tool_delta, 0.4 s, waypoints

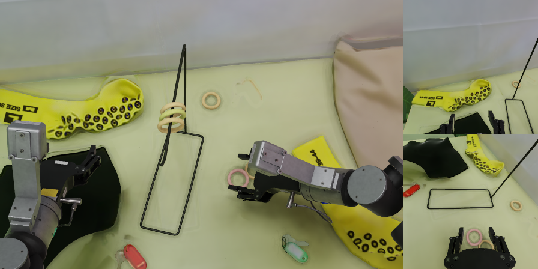R 72 919 270, -71 64 29, 31 -9 95, 52. L -218 819 276, 6 59 81, 100 1 -8, 70. Camera 983, 0 94 35, 100 0 0

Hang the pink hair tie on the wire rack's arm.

R482504512512490504499
